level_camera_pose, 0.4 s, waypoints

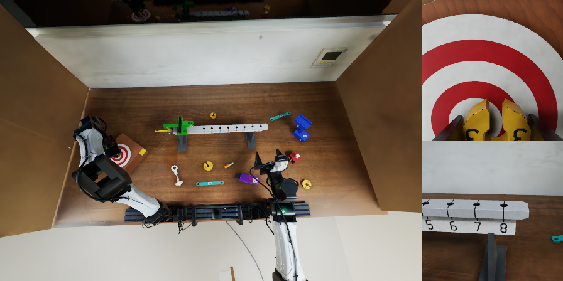R 244 729 211, -13 8 99, 99 4 13, 93. L -484 810 236, -15 98 -9, -57 -1 82, 40. Camera 909, -1 94 35, 100 1 0
R561682303487508599599504513093 L379702309485598491443499582040

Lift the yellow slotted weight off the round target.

L379702309486598490442500581028
